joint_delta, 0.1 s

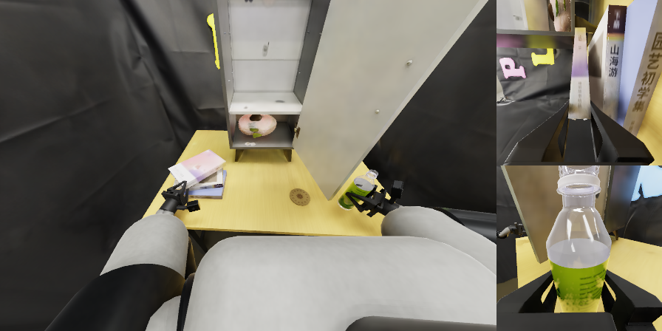R joints 24 100 -25 -104 84 -66 -52, 385 -341 146, 68 74 0, 74 -68 0, 58. L joints 34 6 43 -117 -70 -52 -2, 438 341 108, 98 -19 -5, -5 -1 -100, 30. Torso joints 621. Base. Camera 63 61 597, 71 1 -70, 0 -100 -1

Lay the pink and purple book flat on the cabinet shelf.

R500500500500500500500498 L462575539539623430434470 B500500500
